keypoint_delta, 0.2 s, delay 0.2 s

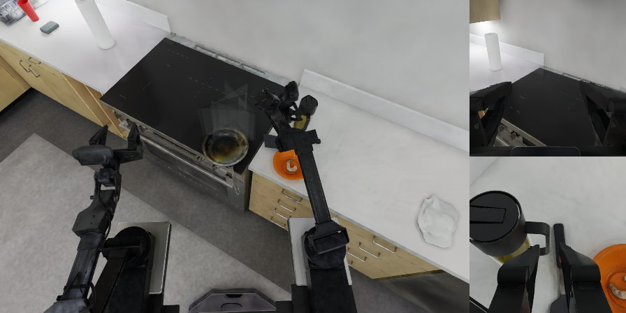R 268 912 683, 82 57 0, 0 1 -100, 22. L -343 619 433, -5 -1 100, 100 -3 5, 78. Camera 1269, -1 88 47, 100 2 0

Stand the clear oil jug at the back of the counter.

R494514501502498501501498492 L500500500500500500500500500
